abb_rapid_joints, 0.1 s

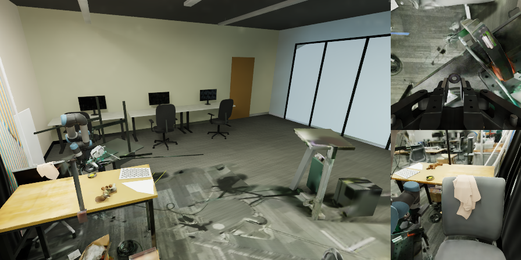R joints -294 -133 -157 22 104 101, 179 211 -113, -20 13 -97, -57 -82 1, 18. Camera 1218 2457 1076, -80 -50 -33, -53 85 0
MoveAbsJ [-294.5,-133.1,-156.8,22.2,103.7,100.9], vmax, fine, tool0;
g_MoveTo 18.2;

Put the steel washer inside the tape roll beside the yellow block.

MoveAbsJ [-294.8,-132.0,-154.1,19.7,105.0,100.1], vmax, fine, tool0;
g_MoveTo 8.0;
